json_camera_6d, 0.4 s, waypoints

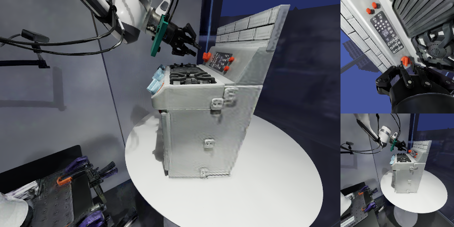R 112 -273 535, 88 41 24, -41 37 84, 31. Camera 454, -2 -88 -48
{"arm": {"position": [0.112, -0.273, 0.535], "rotation": [-0.258, 0.833, -0.490, -0.406, 0.367, 0.837], "gripper": 0.031}}

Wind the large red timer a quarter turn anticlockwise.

{"arm": {"position": [0.152, -0.263, 0.559], "rotation": [-0.266, 0.834, -0.483, -0.401, 0.360, 0.842], "gripper": 0.030}}
